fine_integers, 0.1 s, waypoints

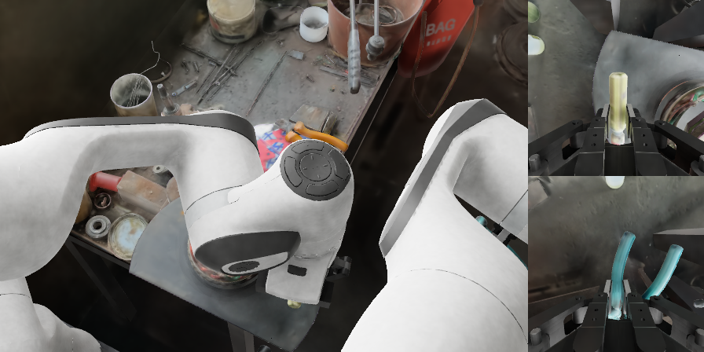R 426 -332 305, -1 0 -100, -97 25 1, 11. L 259 -97 266, 3 0 -100, -23 97 -1, 17. Camera -29 -182 1102, 43 22 -88, 45 -89 0
42557,-33158,30542,19206,-24827,-74,1144,25851,-9671,26624,-3539,30915,-26,1707

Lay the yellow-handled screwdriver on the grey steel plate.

42577,-33195,30539,19091,-24922,-65,0,22987,-9327,25424,-3811,30358,-560,0
